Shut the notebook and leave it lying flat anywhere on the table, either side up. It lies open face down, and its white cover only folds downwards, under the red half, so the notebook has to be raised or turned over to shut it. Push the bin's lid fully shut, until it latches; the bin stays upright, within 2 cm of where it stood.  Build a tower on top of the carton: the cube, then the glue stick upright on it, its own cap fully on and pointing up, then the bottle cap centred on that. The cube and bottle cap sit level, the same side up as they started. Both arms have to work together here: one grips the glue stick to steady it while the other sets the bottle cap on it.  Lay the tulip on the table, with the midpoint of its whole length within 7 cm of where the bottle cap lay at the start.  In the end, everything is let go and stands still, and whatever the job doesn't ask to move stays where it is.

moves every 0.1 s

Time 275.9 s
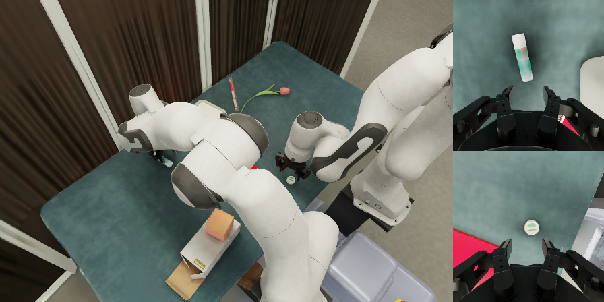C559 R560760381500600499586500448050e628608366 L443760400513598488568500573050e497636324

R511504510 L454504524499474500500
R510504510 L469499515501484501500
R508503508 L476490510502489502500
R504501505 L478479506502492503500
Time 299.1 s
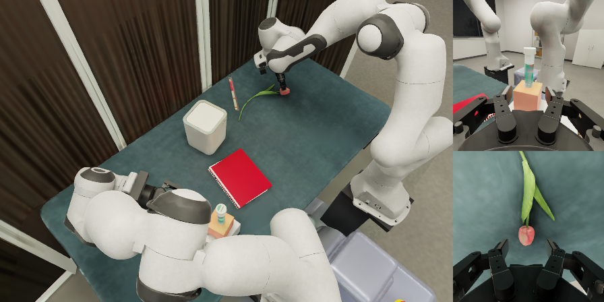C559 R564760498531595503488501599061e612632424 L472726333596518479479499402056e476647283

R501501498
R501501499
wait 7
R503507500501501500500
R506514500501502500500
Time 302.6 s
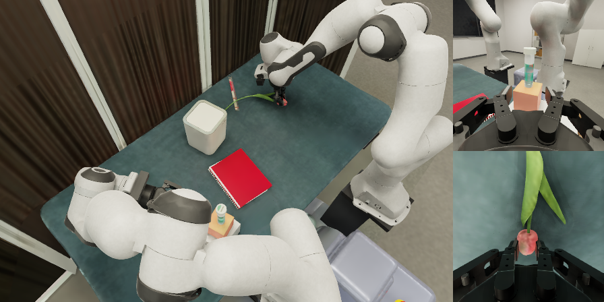C559 R563768476528596490533500594025e611629420 L472726333596518479478499402056e476647283

R497484426498532499490
R497484426499532499490
R496485427499532500490
R495486428499532501490
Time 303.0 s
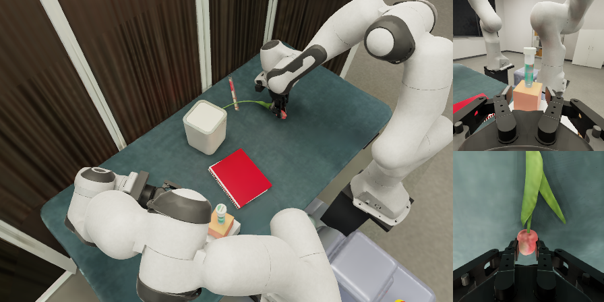C559 R561767457525595481561500579025e611624414 L472726333596518479478499402056e476647283

R495487429500532501490
R496487429500533501490
R496488429500533500490
R497488429500532500490
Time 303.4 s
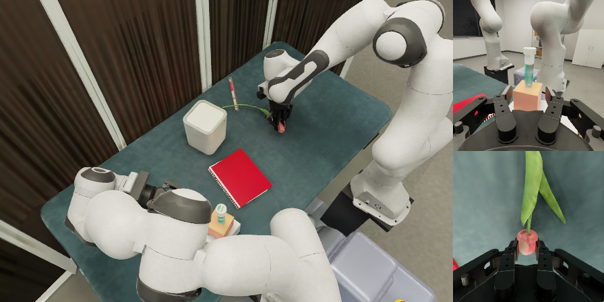C559 R557766438517595473584501555025e612620406 L472726333596518479478499402056e476647283

R497488430501532500490
R497489431501532500490
R498489432501532500490
R498489433501532500490
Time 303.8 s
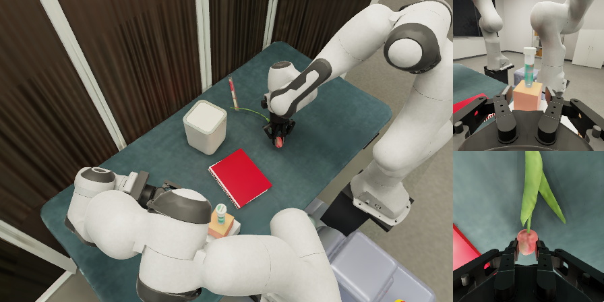C559 R554766419507595469597501525025e613616398 L472726333596518479478499402056e476647283

R499490434501532500490
R500491434502532500490
R500491435502532500490
R501492436502532499490
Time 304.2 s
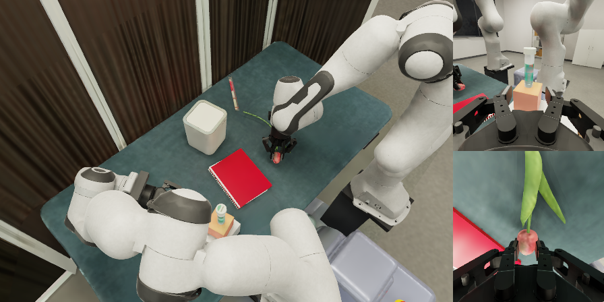C559 R550765400497595467600501492025e614613388 L472726333596518479478499402056e476647283

R501492438502531499490
R501493440502531499490
R501494441502531500490
R501494441502532500490
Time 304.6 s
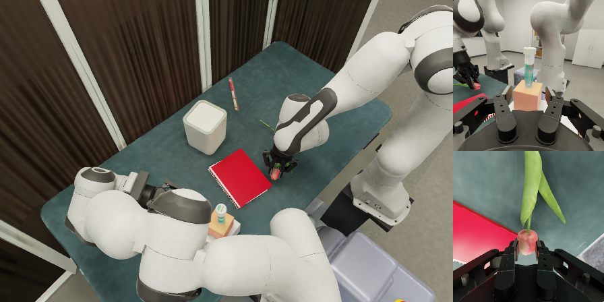C559 R547764381487594470592500461025e614611378 L472726333596518479478499402056e476647283

R502495444502531499490
R502496447502529499490
R504496466502520499490
R506497483502512500490
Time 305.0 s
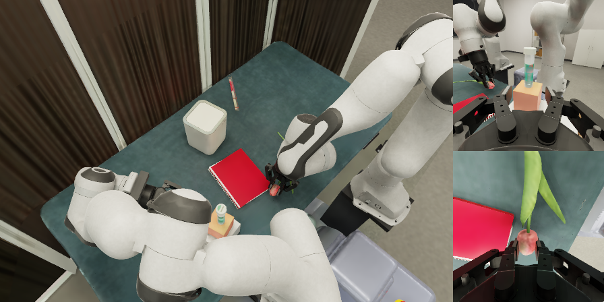C559 R545763365481595475579500439025e614611372 L472726333596518479478499402056e476647283

R507498497502506500490
R507499504501504500490
R508499504
R508500503
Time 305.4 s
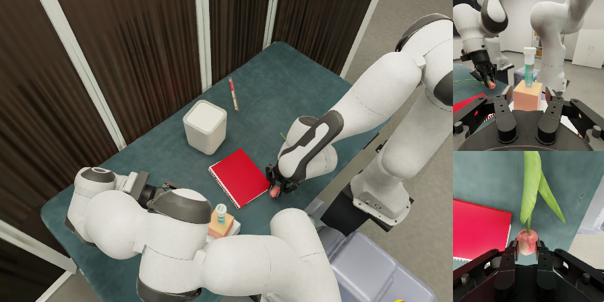C559 R546763365480595476577500436025e614611371 L472726333596518479478499402056e476647283

R507499503
R505499502
R503498501
hold
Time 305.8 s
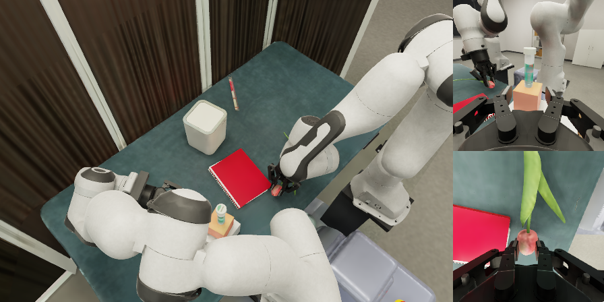C559 R547763366480595477575500434025e615610370 L472726333596518479478499402056e476647283

hold
hold
hold
hold
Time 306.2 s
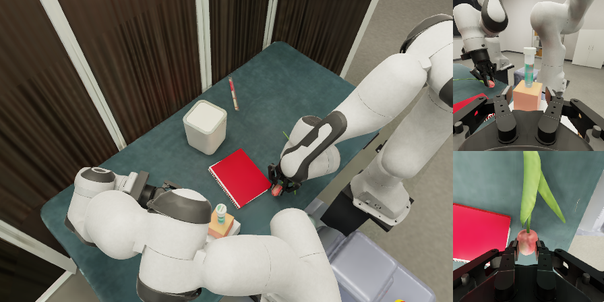C559 R547763366480595478576501435025e616610369 L472726333596518479478499402056e476647283

hold
hold
hold
hold
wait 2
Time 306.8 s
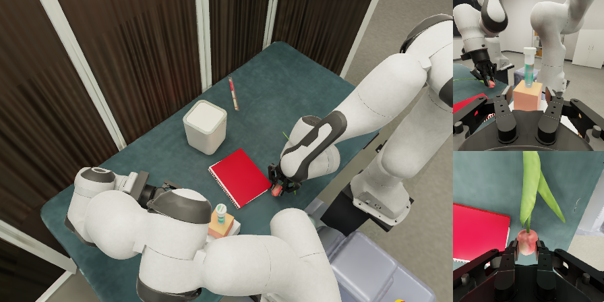C559 R548763366480595477576501435024e616610369 L472726333596518479479499402056e476647283

R497501486500507500490
R494502472500514500490
R493508470500514500490
R492515473501512500490
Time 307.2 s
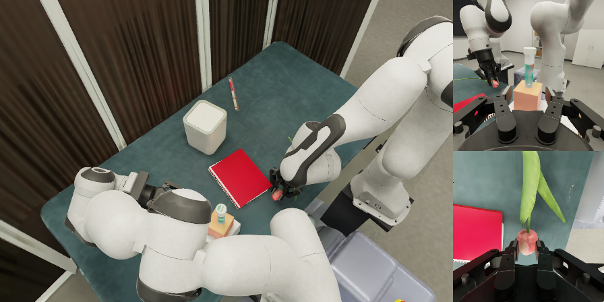C559 R547763360476595478569501428024e614611369 L472726333596518479479499402056e476647283

R494521483501507499490
R495525493501504498490
R495526499501502497490
R495525503501501497490
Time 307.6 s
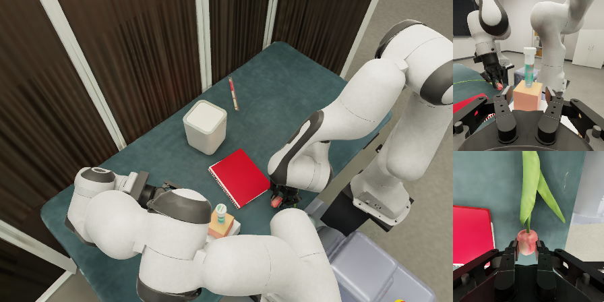C559 R547767356475594478566500425024e605614373 L472726333596518479479499402056e476647283

R495520504502501498490
R496516503503500498490
R496511501503500498490
R496508500
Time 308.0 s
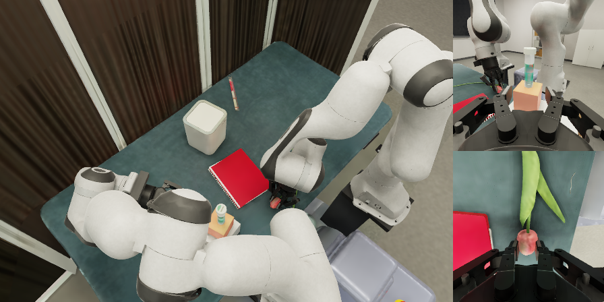C559 R547771357475594478566500424024e600617374 L472726333596518479479499402056e476647283

R497506501502500499533
R498506501502500499533
R499506502502500498533
R498505501502500498524
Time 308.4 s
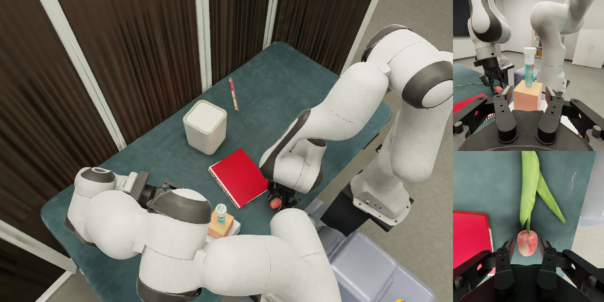C559 R546772357475595479566500424046e599617373 L472726333596518479479499402056e476647283

R498499501502500499516
R498493501502500499507
R499481501
R500472501
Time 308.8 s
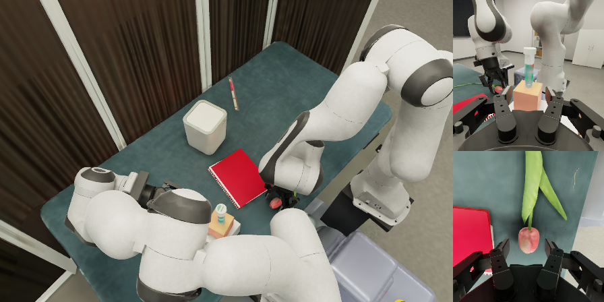C559 R544770356477595479567500425058e600617374 L472726333596518479479499402056e476647283

R503458503
R509447507e604470433
R515446509502502499500e613474417
R523448512505502498500e614484411
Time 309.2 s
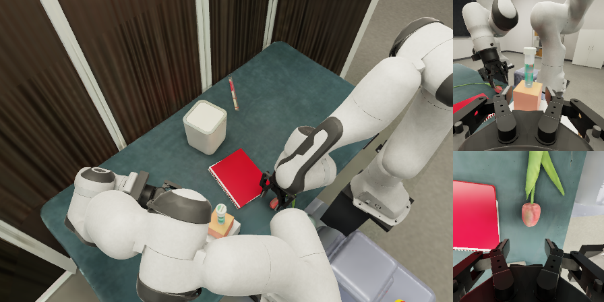C559 R539758353475593474567497426058e614611368 L472726333596518479479499402056e476647283

R526464516507503498500
R525480517507503498500
R523493514506502497500
R520501510504502496500
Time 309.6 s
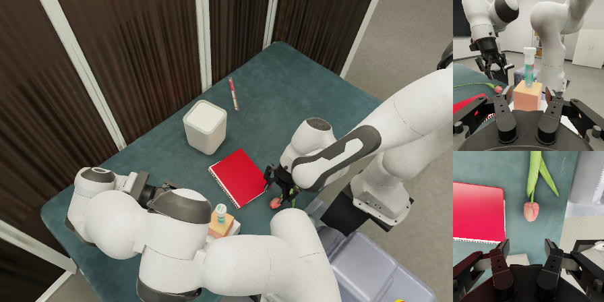C559 R542750355473594478567501426058e632609355 L472726333596518479479499402056e476647283

R517504508503502496500
R515504506502502496500
R513503506502502497500
R508501504
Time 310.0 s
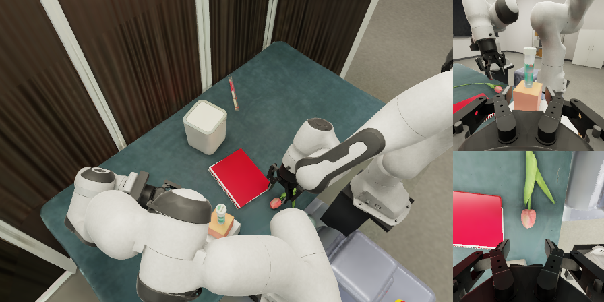C559 R545752356476595479566500425058e633609354 L472726333596518479479499402056e476647283

R503499503
R500498502
R498499501
hold
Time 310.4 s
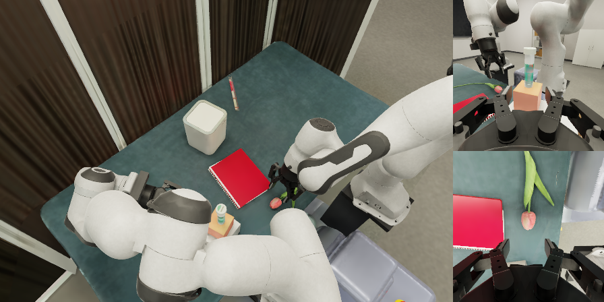C559 R546751357476595481565501424058e635610352 L472726333596518479479499402056e476647283

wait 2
R499501498
R499501498
R499501498
R499501499
R499501499
hold
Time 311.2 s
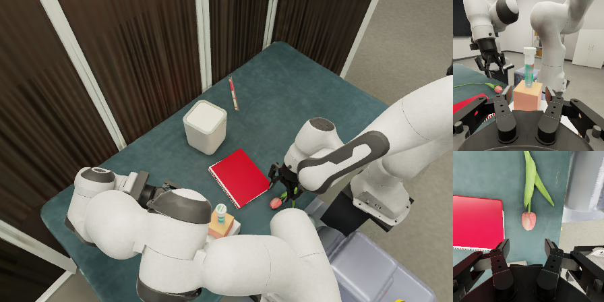C559 R546751357476595481565501424058e635610352 L472726333596518479479499402056e476647283

hold
R498500499
R498499500
R498499500
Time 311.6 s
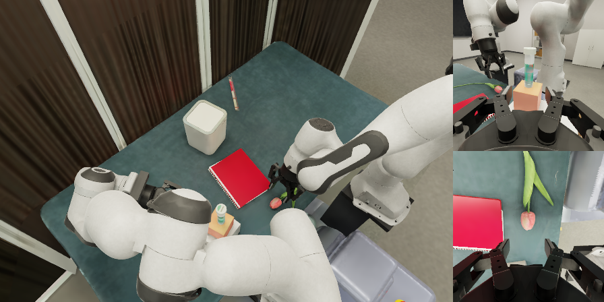C559 R546751357477595480565500424058e635610352 L472726333596518479479499402056e476647283

hold
hold
hold
hold
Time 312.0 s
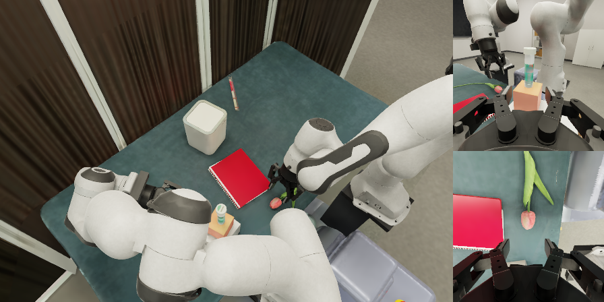C559 R546751357476595480565500424058e635610352 L472726333596518479479499402056e476647283

hold
hold
hold
hold
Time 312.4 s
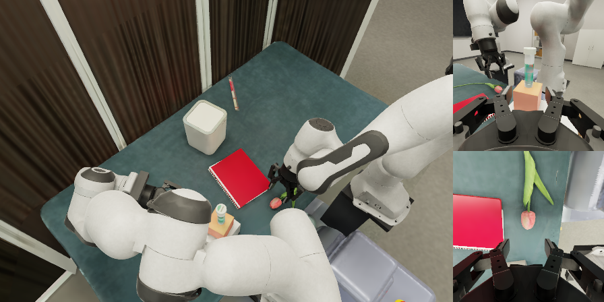C559 R546751357476595480565500424058e635610352 L472726333596518479479499402056e476647283

done
